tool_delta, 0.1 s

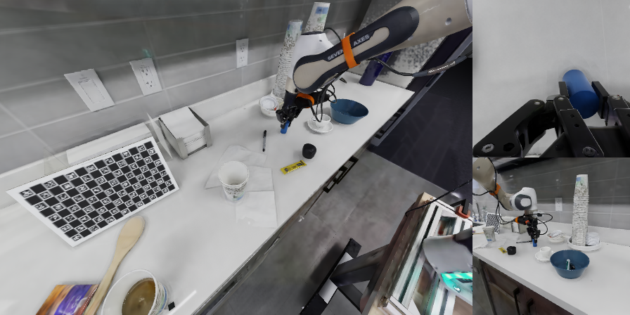R 234 451 622, 0 100 0, -88 0 -47, 30. Camera 495, 1 74 68, 100 -1 0

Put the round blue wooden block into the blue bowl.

R500495462500500500470
